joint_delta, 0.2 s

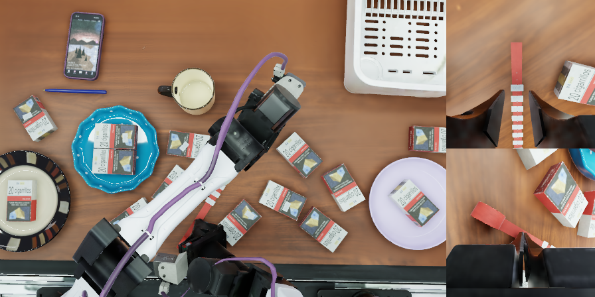R joints 72 101 39 20 9 -35, 171 55 18, 38 64 -67, 86 1 50, 0. L joints -46 138 117 -42 -6 -12, 386 -79 41, 38 -25 -89, -54 -84 1, 35. Camera 278 -22 844, 8 2 -100, 0 -100 -2

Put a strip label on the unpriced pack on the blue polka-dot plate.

R500500500500500500501 L500529509499500500501
